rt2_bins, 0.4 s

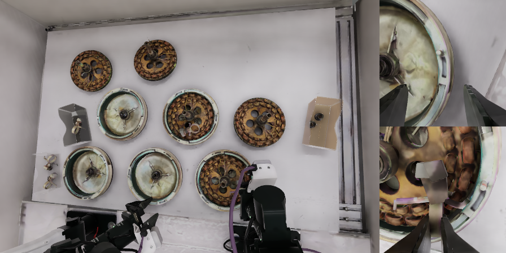R 148 -238 78, 38 26 -89, 9 -97 -24, 10. L 97 29 103, 36 -60 -71, -92 -34 -18, 46. Camera 292 -197 698, 9 19 -98, 2 -98 -19

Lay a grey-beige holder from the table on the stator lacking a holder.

0 128 128 129 128 128 127 173 128 128 128 128 128 128 125
